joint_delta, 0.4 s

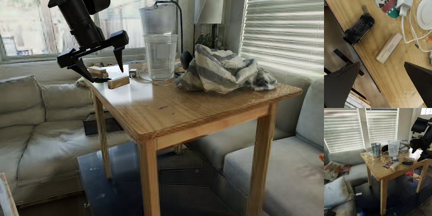R joints 17 103 67 -37 9 -37, 377 85 47, 34 -7 -94, 74 -60 31, 86. Camera 108 -440 182, 62 68 -39, 74 -68 -1

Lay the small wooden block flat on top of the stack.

R517571603407538375501
